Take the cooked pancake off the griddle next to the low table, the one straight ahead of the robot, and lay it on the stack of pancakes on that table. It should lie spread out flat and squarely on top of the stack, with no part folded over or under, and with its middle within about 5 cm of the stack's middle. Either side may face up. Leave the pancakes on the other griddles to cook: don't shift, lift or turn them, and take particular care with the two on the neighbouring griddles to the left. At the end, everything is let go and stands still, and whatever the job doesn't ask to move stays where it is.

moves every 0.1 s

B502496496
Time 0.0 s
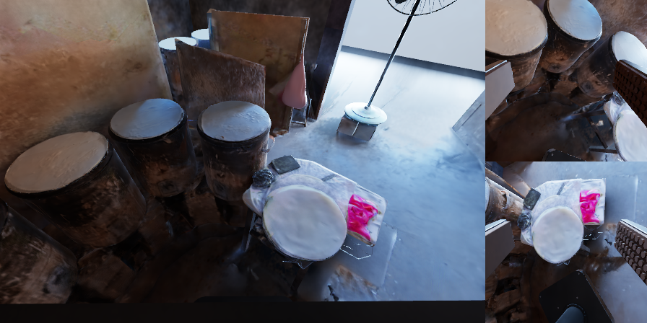C545 R626560310500582557579535450075 L370562327500564577586462532075 E500545

B503493489
B505489484
B506486481
B507485480
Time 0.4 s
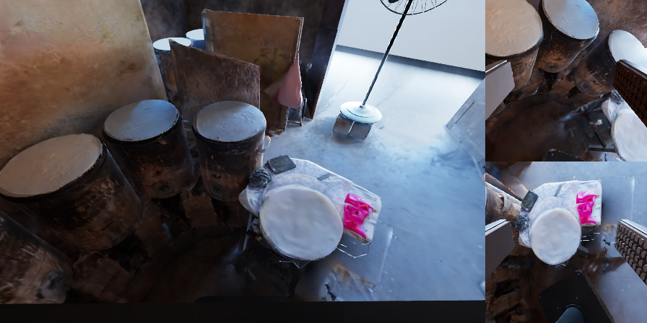C545 R625562311499582557580535451075 L368564326499564577586462533075 E500545

B507485479
B507485479
B507486479
B507486479
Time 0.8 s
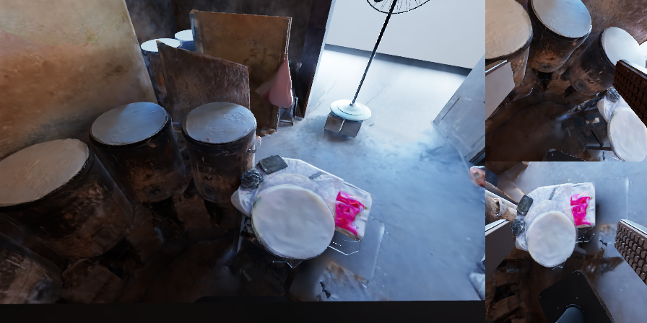C546 R626560307500582557579535449075 L369562328501564577587462531075 E500545

B507486479
B507486479
B507485479
B507485479
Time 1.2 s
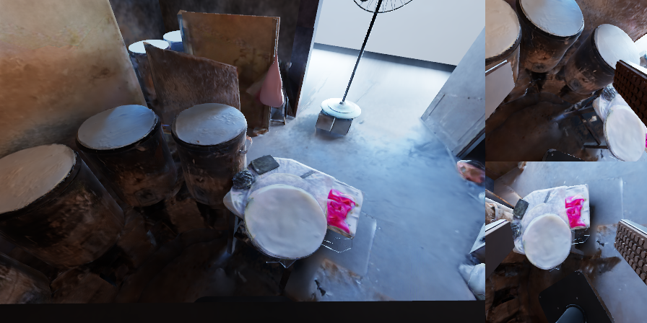C545 R624559308500582557579535449075 L368562328501564577587462531075 E500545

B507485479
B507485479
B507486479
B507486480
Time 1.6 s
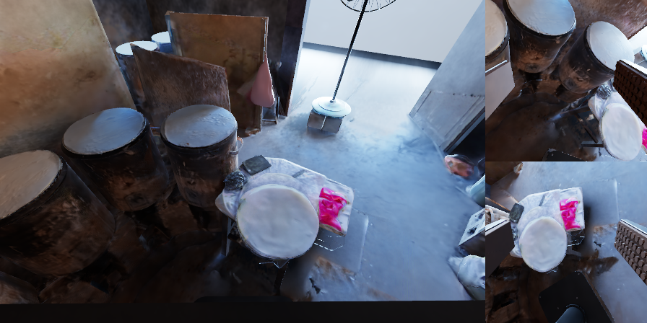C546 R625562309500582557579535450075 L368564328500564577587462532075 E500545

B507486480
B507486479
B507485479
B507485479
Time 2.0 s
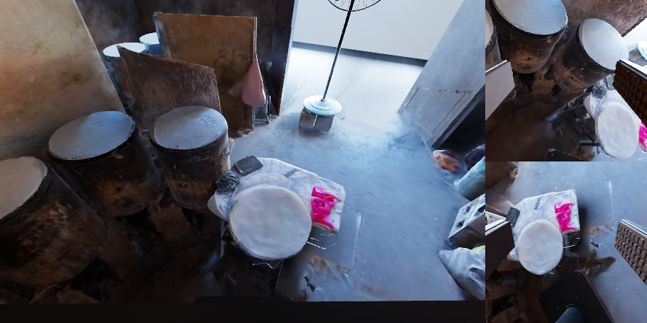C546 R622561309500582557579535450075 L365564329501564577587462532075 E500545

B507485479
B507485479
B507486479
B507486479
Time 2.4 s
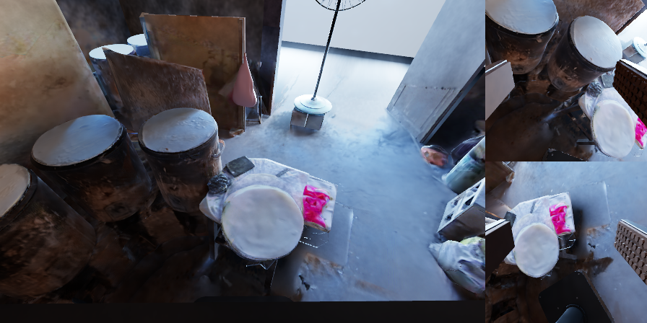C545 R628559309499582557579535451075 L371561326500564577586462533075 E500545

B507486479
B507486479
B507486480
B507486480
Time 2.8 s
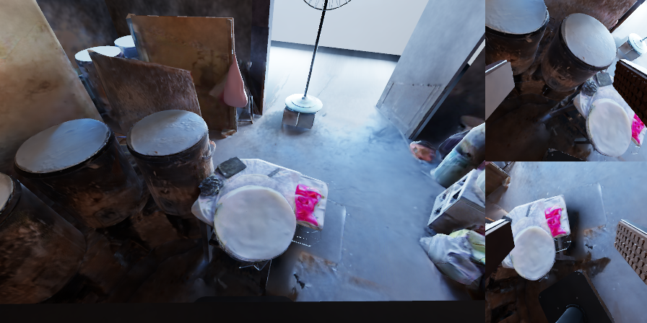C545 R623557309500582557579535450075 L366559327500564577586462532075 E500545

B507486480
B507486479
B507485479
B507485479
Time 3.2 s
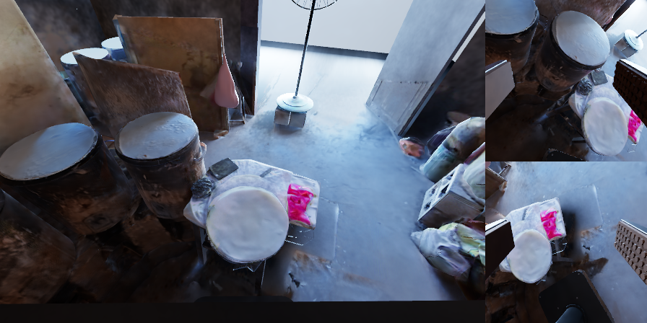C546 R628563307499582557580535451075 L371565323499564577586462533075 E500545

B507485479
B508486479
B508486479
B508486479
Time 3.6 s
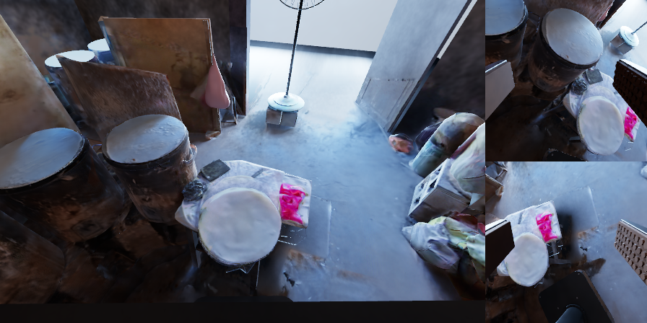C545 R626559310500582557579535450075 L369561329500564577587462532075 E500545

B507486479
B507486479
B507486479
B507486479
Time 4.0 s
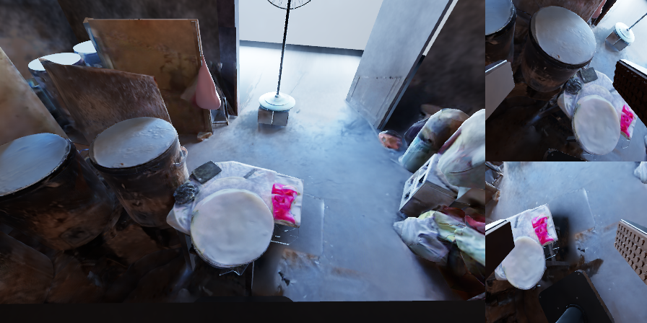C545 R629562309500582557579535450075 L372564326500564577586462532075 E500545

B507486480
B507486480
B507486479
B508486479
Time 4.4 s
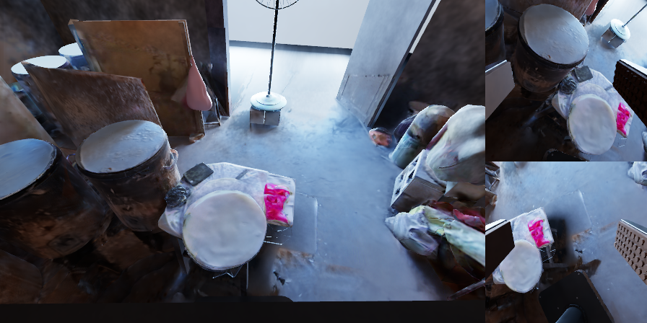C544 R626557308500582557579535450075 L369559327500564577587462532075 E500545

B508486479
B506489485
B504493491
hold
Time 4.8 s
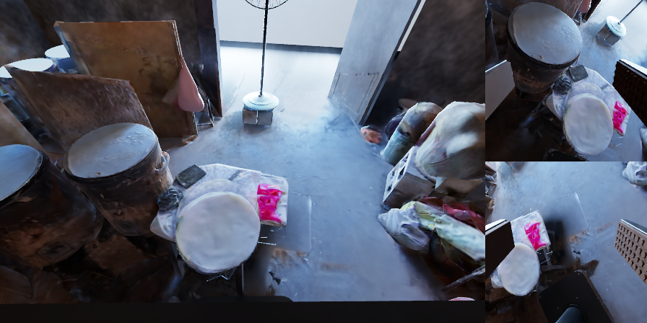C545 R624559309499582557579535450075 L367561325500564577586462533075 E500545

hold
hold
hold
hold
L500503503499498499470
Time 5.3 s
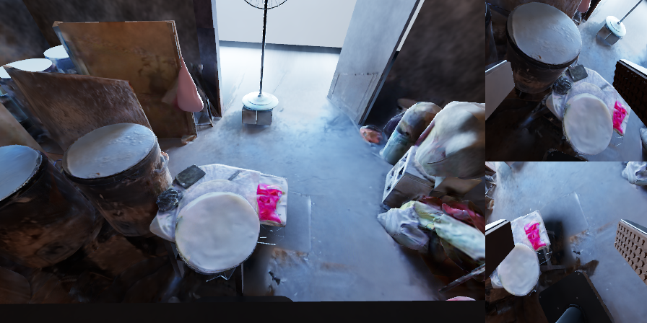C545 R624559309499582557579535450075 L367561326499564577586461533071 E500545

L500507506498496498470
L500516512496491496478
L500523518494487494500
L500535523490483493500
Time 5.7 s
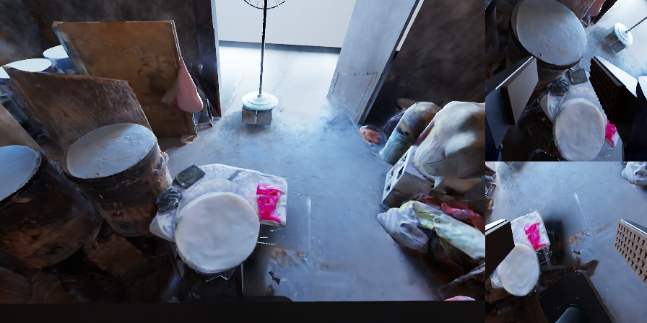C545 R623558312500582557579535450075 L367566339494568573576455547043 E500545

L500541528488479492500
L500546529486478492500
L502545531487478491500
L503544532488479491500
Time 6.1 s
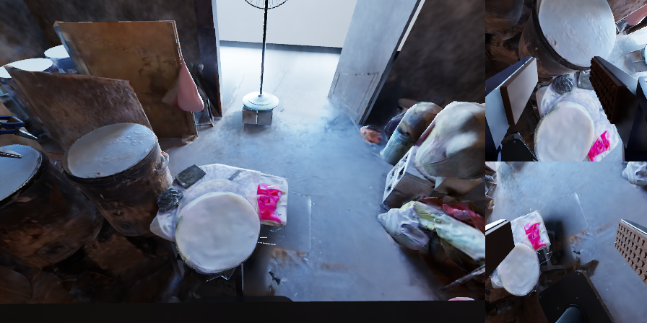C545 R623558312500582557579535450075 L368583352484581557546455577044 E500545

L503543534488479491500
L503542534488478491500
L504541534489478490500
L505541534489479490500
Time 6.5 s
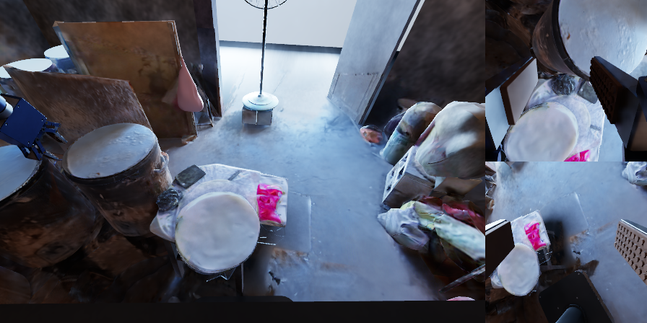C545 R623558312500582557579535450075 L368600367481591537510464593044 E500545

L504541533489478490500
L505541534489477489500
L505541534489477489500
L504541534489478489500
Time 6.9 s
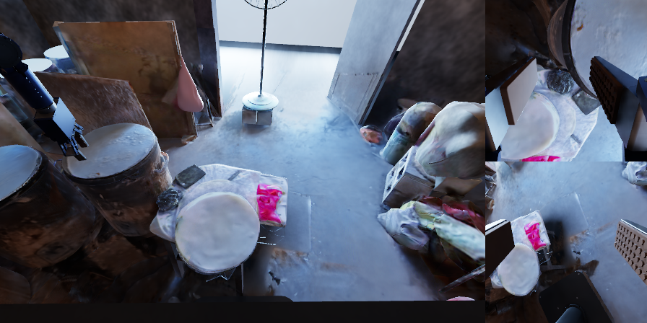C545 R623558312500582557579535450075 L370616382487598516473481594044 E500545

L504540533490478490500
L504539528491481491500
L504537523493485493500
L503535516495489495500
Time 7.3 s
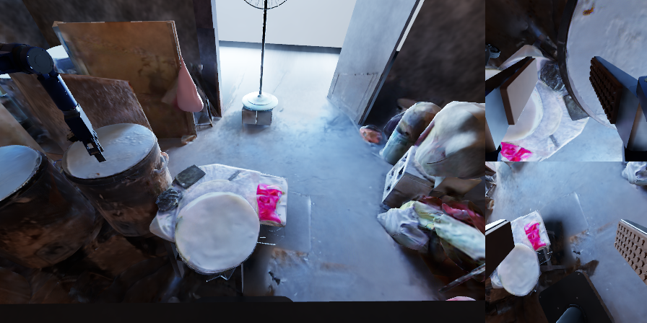C545 R623558312500582557579535450075 L371632393497600503447496585044 E500545

L503533510497493497500
L502534505498496498500
L501536503498498499500
L500534500
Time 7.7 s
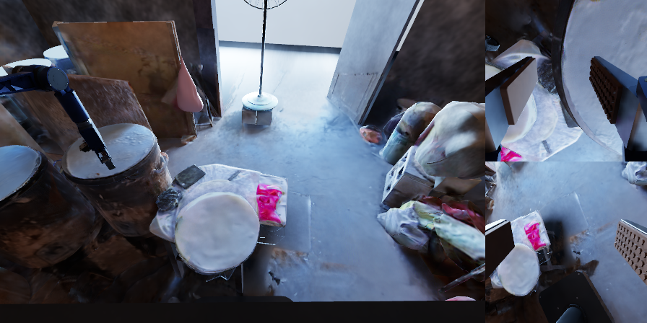C545 R623558312500582557579535450075 L371646396499600500442500582044 E500545

L501531499
L500522499
L500514499
L500506499
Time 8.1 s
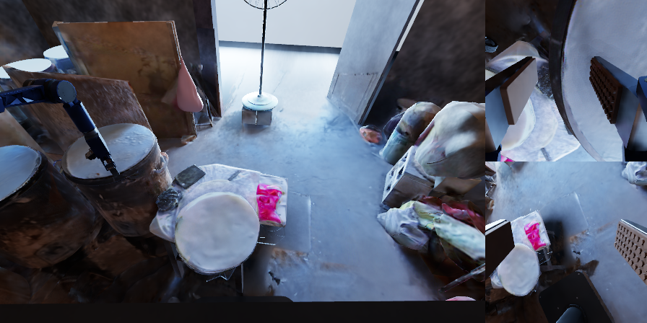C545 R623558312500582557579535450075 L371654396499600500442500582044 E500545

L500502499
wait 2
L500501500
L500502500
L500503500
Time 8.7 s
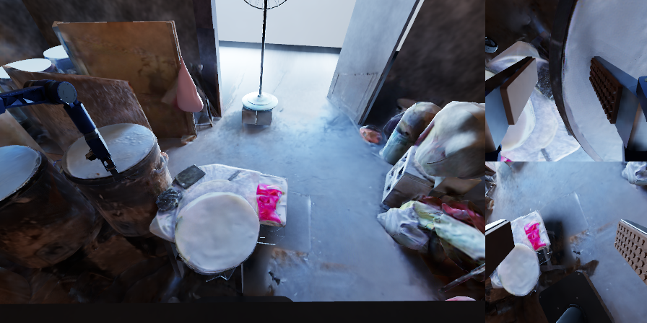C545 R623558312500582557579535450075 L371654395499600500442500582044 E500545

L500503500
hold
L500501500
L500502500
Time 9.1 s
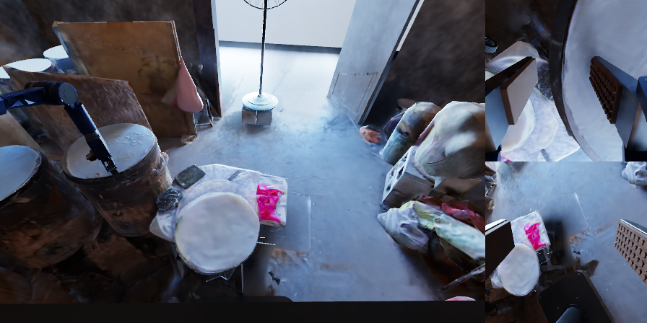C545 R623558312500582557579535450075 L371655395499600500442500582044 E500545

L500503500
L500503500
hold
L500501500
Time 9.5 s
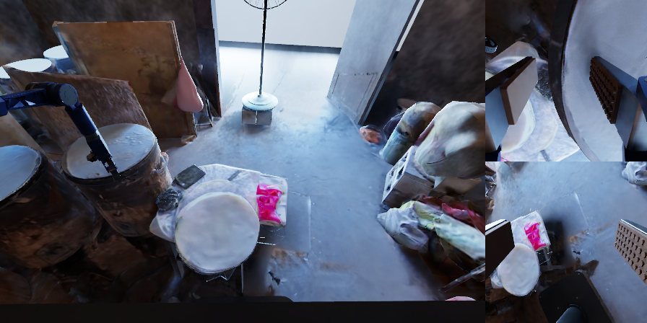C545 R623558312500582557579535450075 L371656395499600500442500582044 E500545

L500502500
L500503500
L500503500
L500500500
hold
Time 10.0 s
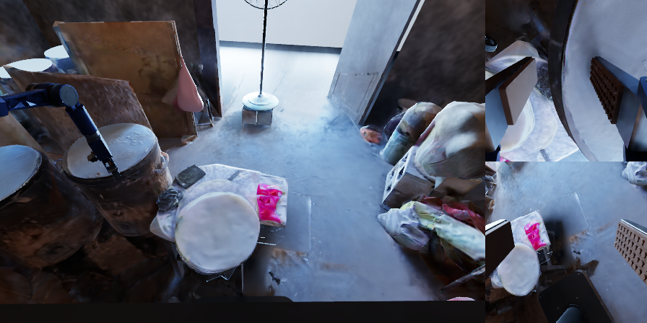C545 R623558312500582557579535450075 L372657396500600500442500582044 E500545

hold
hold
L500499500500500500460
L500498500500500500460
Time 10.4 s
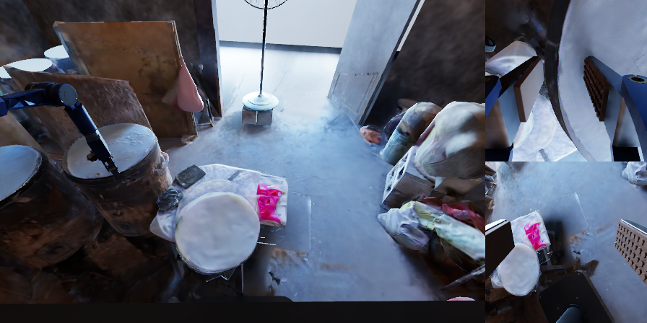C545 R623558312500582557579535450075 L371656396499600500442499582025 E500545

L500498500500500500466
L501500499499500500485
L500499500500500500492
L500500500500500500492
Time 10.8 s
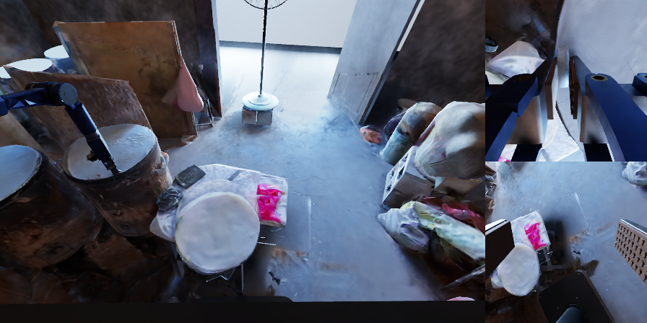C545 R623558312500582557579535450075 L372656396500600499442500582008 E500545

L500500500500500500492
hold
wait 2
L500494500
L500488500
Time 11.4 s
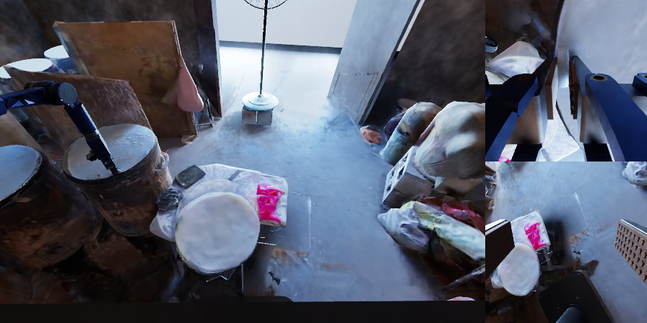C545 R623558312500582557579535450075 L372655396500600499442500582008 E500545

L500475500
L500463500501500501492
L500449501503500501492
L501439500503500502492
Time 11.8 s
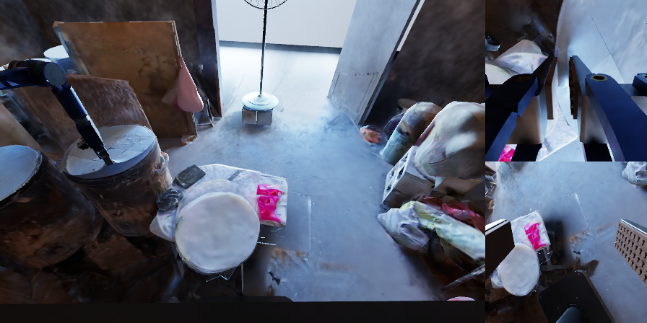C545 R623558312500582557579535450075 L372641395499600501442499582008 E500545

L501432500504500502492
L502429500505500502492
L500428500505500502492
L501428500504500502492
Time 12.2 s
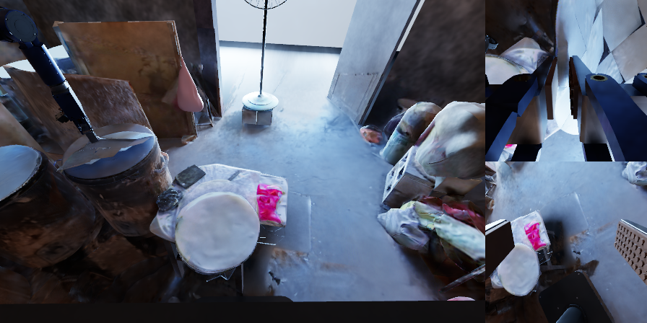C545 R623558312500582557579535450075 L372612394496600506442493581008 E500545

L502428500504500503492
L503428500505500503492
L504429500505500502492
L504430500505501502492
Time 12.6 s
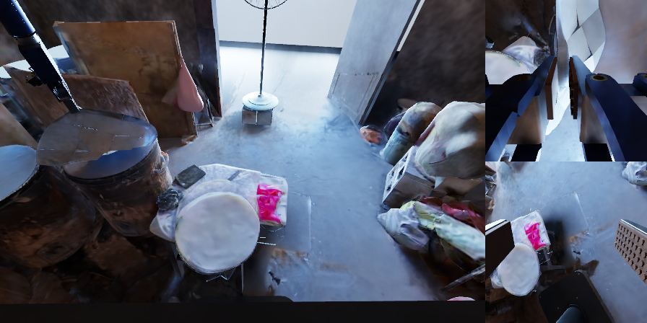C545 R623558312500582557579535450075 L373579393491599512443485581008 E500545

L512440502506502503492
L521449504506503503492
L534462507506505503492
L543473509507506503492
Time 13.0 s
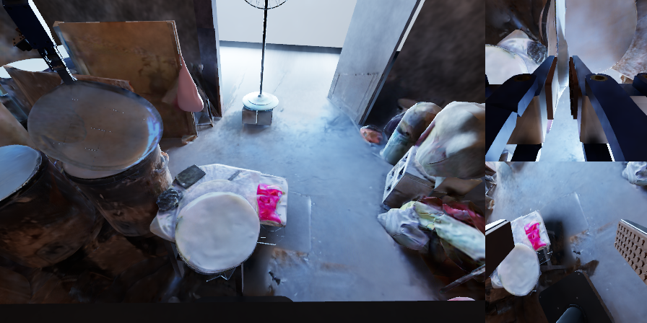C545 R623558312500582557579535450075 L383560395488597521448476582008 E500545

L555487511508508504492
L564496513509509505492
L568501514509510505492
L568504514508510505492
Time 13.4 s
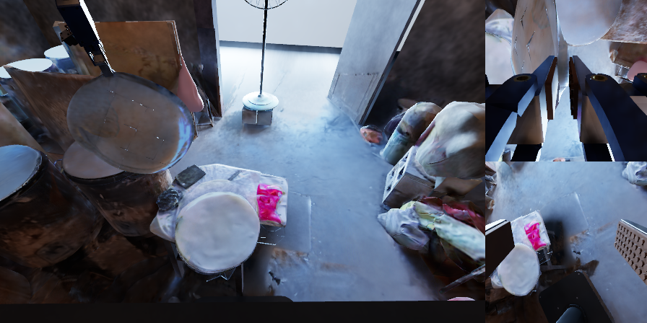C545 R623558312500582557579535450075 L410558401485593535460462584008 E500545

L566510516508510504492
L564515518509510504492
L558522520509510504492
L555530522508510503492
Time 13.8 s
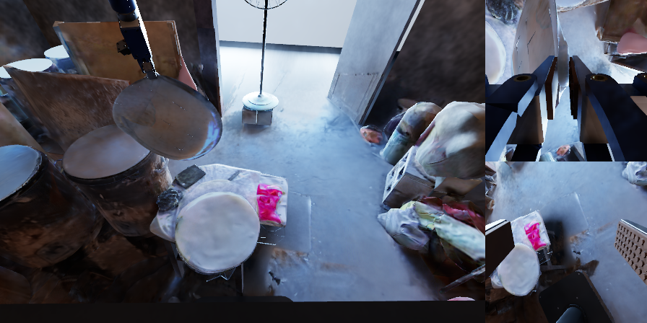C545 R623558312500582557579535450075 L436565410487586549475449582008 E500545

L551538524508510503492
L549543526508510503492
L545546526508509502492
L544548526508508502492
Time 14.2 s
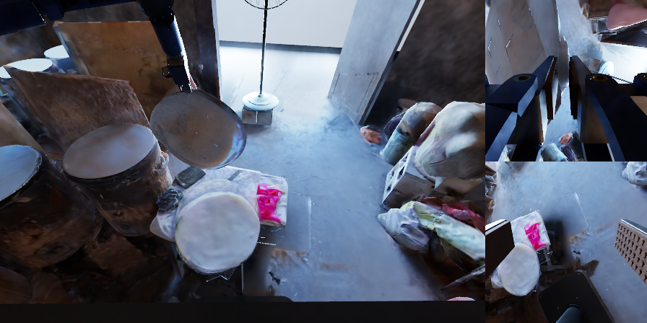C545 R623558312500582557579535450075 L456582421491578562487438577008 E500545

L538550522507507502492
L533552519505506501492
L525552516504505501492
L521553513503504501492
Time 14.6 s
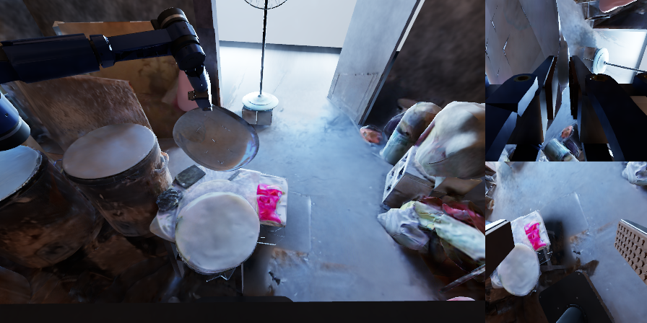C545 R623558312500582557579535450075 L468603430496573569495431573008 E500545

L515551510502503501492
L511549508
L507541505
L506533504501501500492
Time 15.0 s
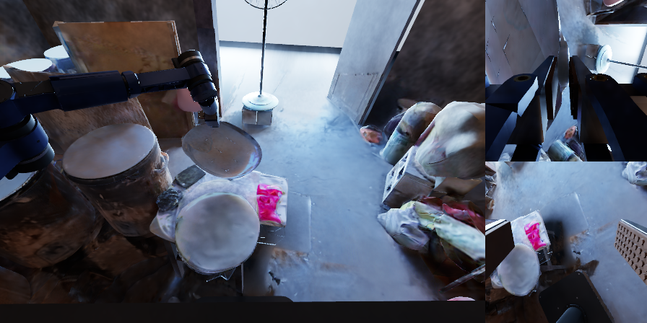C545 R623558312500582557579535450075 L473622433497572570496430572008 E500545

L504522503
L502514501
L501506500
hold
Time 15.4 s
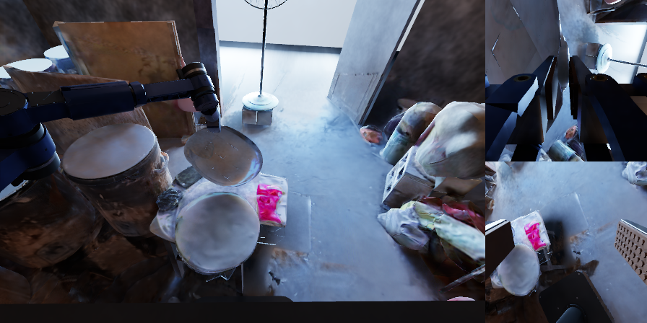C545 R623558312500582557579535450075 L473627434497571570497430571008 E500545

hold
hold
hold
hold
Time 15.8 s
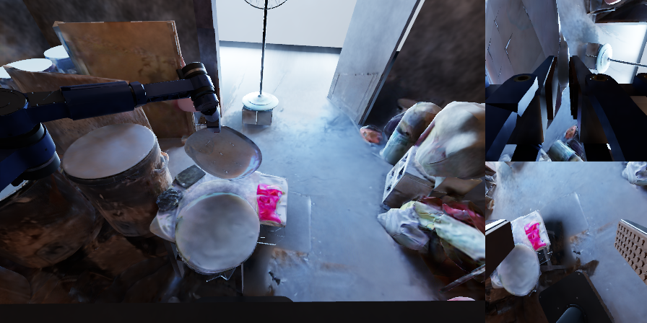C545 R623558312500582557579535450075 L473627434497571570497430571008 E500545

hold
L500500495499500500492
L500500489
L499500475497500500492
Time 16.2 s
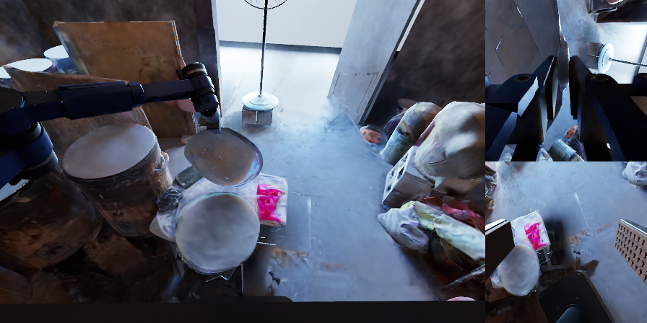C545 R623558312500582557579535450075 L474627431497572570497430572008 E500545

L498501464494501500492
L498501453493501500492
L497502444492500500492
L498508442492500500492
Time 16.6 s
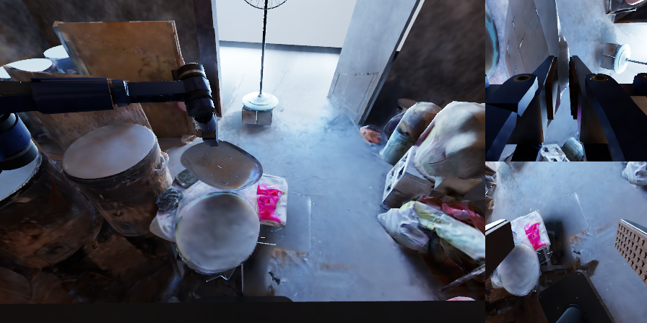C545 R623558312500582557579535450075 L473628412497578562497438578008 E500545

L498514444493500500492
L498524446493501500492
L498531448493501499492
L497536450493500500492
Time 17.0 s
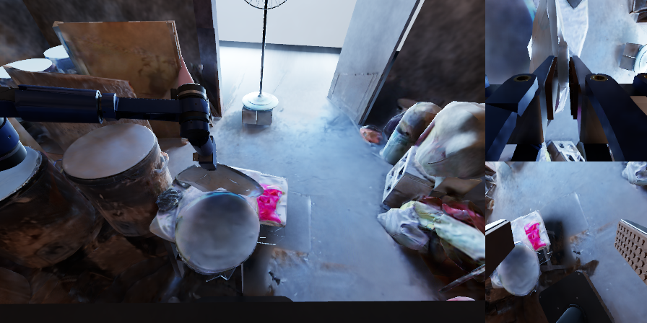C545 R623558312500582557579535450075 L472637388498585553496447585008 E500545

L498539451493500500492
L499542452493501500492
L498543454493501500492
L498544455493500500492
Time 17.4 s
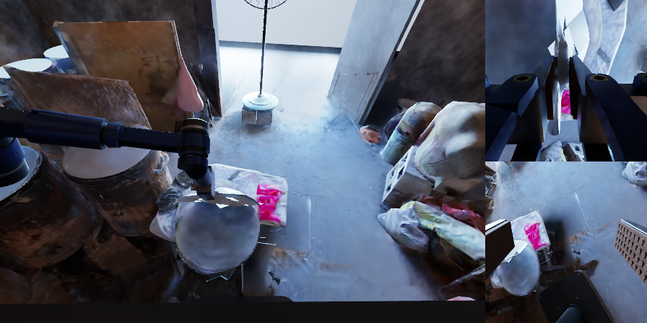C545 R623558312500582557579535450075 L471654369498589545496455589008 E500545

L498545455493500500492
L499547455494500500492
L498548456494500500492
L498548456494501500492
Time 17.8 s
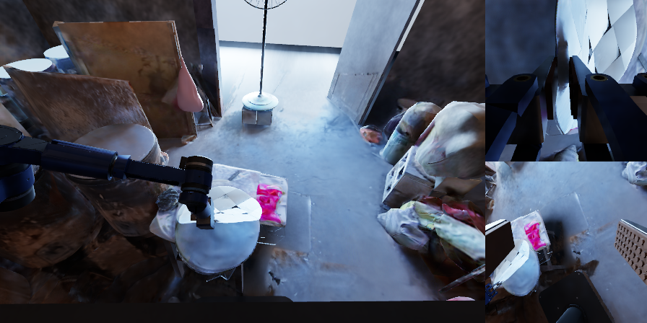C545 R623558312500582557579535450075 L470675349498593536496464593008 E500545

L498548458494501500492
L499546462494500500492
L499543467495500500492
L499538473496500500492
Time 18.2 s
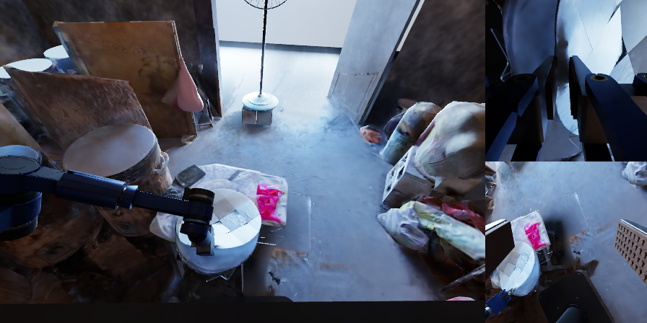C545 R623558312500582557579535450075 L469694334498596529497471596008 E500545

L499533478497500500492
L499532482
L499532484498500500492
L499530486497500500492
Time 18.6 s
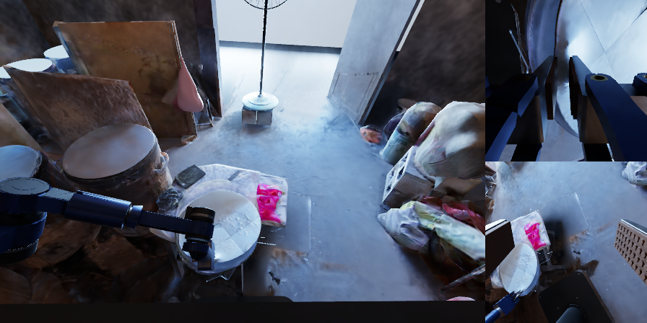C545 R623558312500582557579535450075 L469707327499597526496474597008 E500545

L499527488
L500519491
L500512494
L500505498
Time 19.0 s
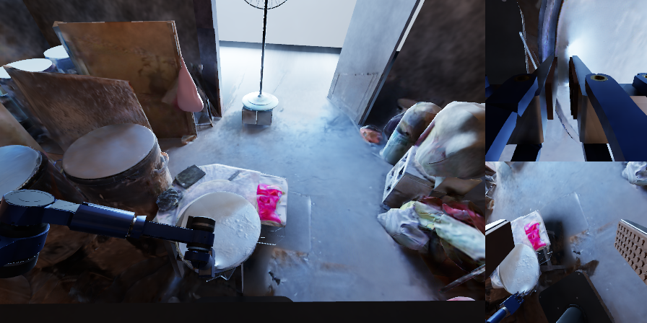C545 R623558312500582557579535450075 L469714324498597525496475597008 E500545

hold
hold
hold
L500500499499500500540
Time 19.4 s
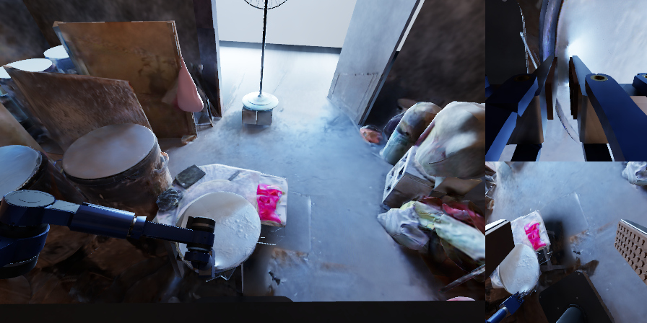C545 R623558312500582557579535450075 L469714324498597525496475597008 E500545

L500499499499500500540
L500494501500500500540
L500489500500500500523
L499477500500500500510
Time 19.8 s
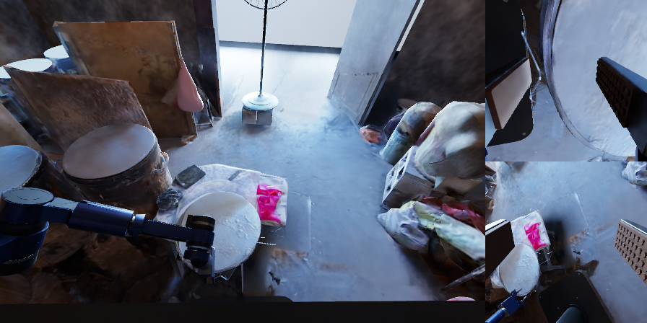C545 R623558312500582557579535450075 L469711324499597524497475597054 E500545

L499467500
L491458499
L482453498
L471454496
